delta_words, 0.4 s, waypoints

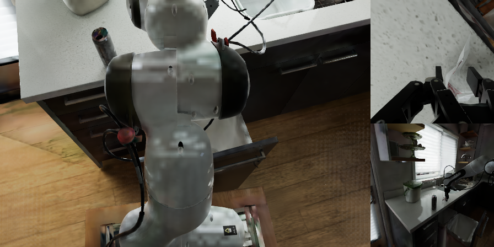R -24 830 682, 0 100 0, -50 0 -87, 35. Camera 855, 0 91 41, 100 0 0

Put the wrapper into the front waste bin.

R right 2 up 17 near 4 tipnear 1 close 35
